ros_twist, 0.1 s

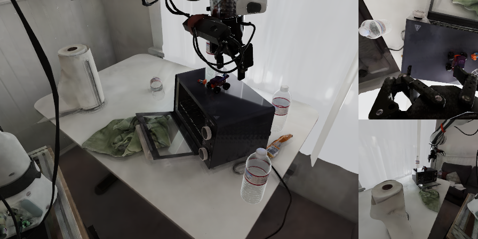R 612 -158 312, 10 -3 -99, 9 100 -2, 86. Camera 155 -573 634, 42 66 -62, 81 -58 -6

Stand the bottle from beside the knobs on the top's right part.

twist: {linear: {x: -0.038, y: -0.111, z: -0.045}, angular: {x: 0.02, y: 0.03, z: -0.06}}
gripper: {position: 0.087}
